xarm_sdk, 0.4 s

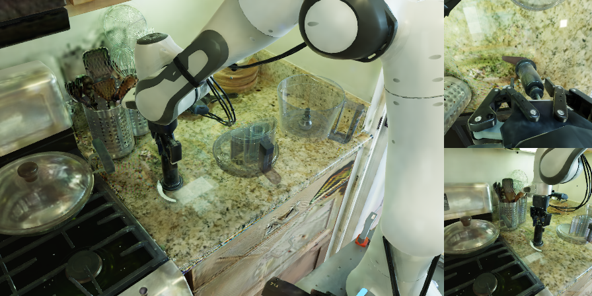R 552 194 93, -3 0 -100, -100 9 3, 66. Camera -137 531 797, 60 -45 -66, -60 -80 0
arm.set_servo_cartesian([552.4, 194.3, 92.6, 178.5, 0.1, -95.3])
arm.set_gripper_position(634)

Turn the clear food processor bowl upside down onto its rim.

arm.set_servo_cartesian([549.9, 195.8, 93.6, 178.0, 0.2, -95.1])
arm.set_gripper_position(638)
